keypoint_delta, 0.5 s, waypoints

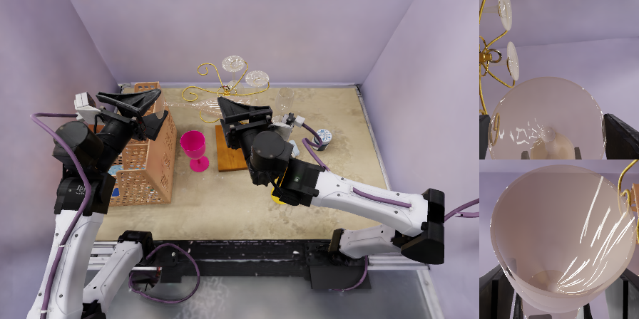R -31 446 380, -27 0 96, 0 100 0, 54. L -191 436 389, 37 -3 93, 6 -100 -6, 70. Camera 859, 0 88 48, 100 0 0

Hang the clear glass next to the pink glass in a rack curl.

R501500498501468501500533501 L500500500499516501501483499
